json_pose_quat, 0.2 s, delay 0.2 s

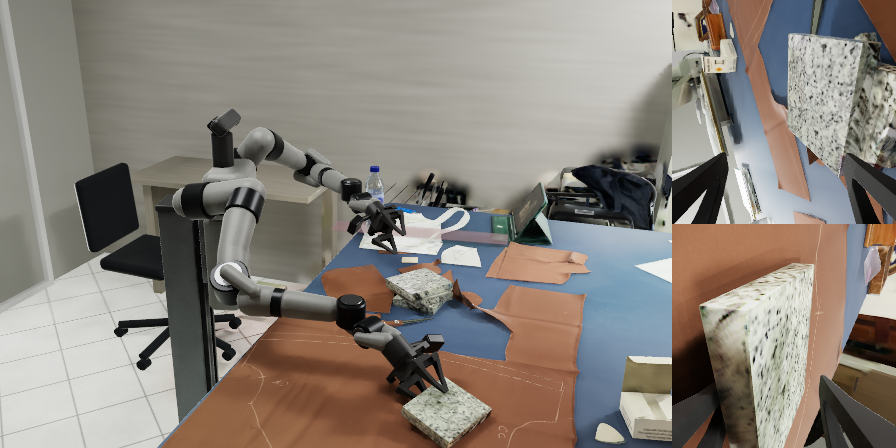R 591 -606 42, 67 -54 -52, 39 -33 86, 55. L 517 -50 146, 53 -71 -47, -27 38 -88, 72. Base. Camera 484 -1689 793, -8 94 -34, 100 8 0
{"right": {"position": [0.591, -0.606, 0.042], "rotation": [0.443, 0.788, 0.370, 0.214], "gripper": 0.055}, "left": {"position": [0.517, -0.050, 0.146], "rotation": [0.165, -0.267, 0.815, -0.488], "gripper": 0.072}, "base": [0.000, 0.000, 0.000]}

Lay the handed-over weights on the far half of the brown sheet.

{"right": {"position": [0.590, -0.608, 0.049], "rotation": [0.449, 0.784, 0.372, 0.215], "gripper": 0.090}, "left": {"position": [0.517, -0.050, 0.147], "rotation": [0.166, -0.267, 0.814, -0.489], "gripper": 0.074}, "base": [0.000, 0.000, 0.001]}
